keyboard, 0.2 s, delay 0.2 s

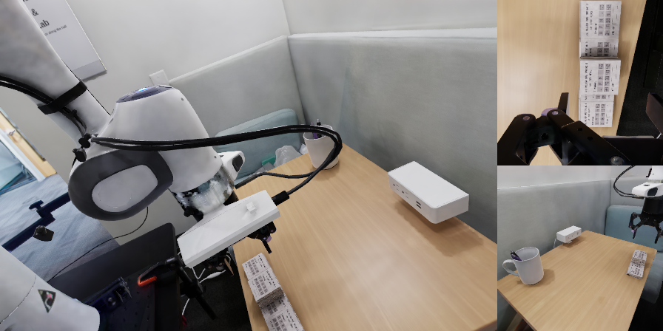R -148 377 318, 1 100 2, -94 1 -33, 77. Camera 503, -19 49 85, 93 37 0

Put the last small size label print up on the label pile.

-
